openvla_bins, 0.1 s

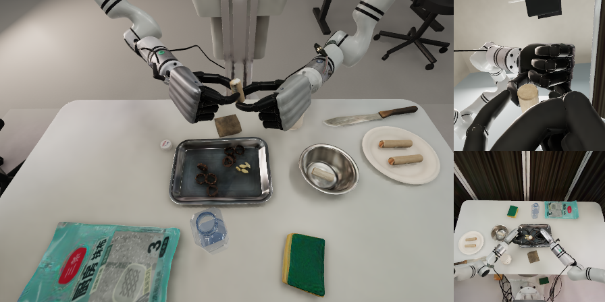R 20 -122 393, 96 -25 -14, 10 74 -66, 20, tips -32 95 115, -51 112 136, -39 71 78, -49 76 61, -64 78 50. L 31 -110 404, -96 -27 3, -22 71 -67, 40, tips 22 91 125, 42 127 144, 33 73 79, 47 77 69, 61 81 58. Camera 469, -4 -54 -84

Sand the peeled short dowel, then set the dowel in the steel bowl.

128 128 128 128 128 128 0 128 128 128 128 128 128 128 128 128 128 128 128 128 128 128 129 128 128 128 128 129 0 128 128 128 128 128 128 128 128 128 128 128 128 128 128 128
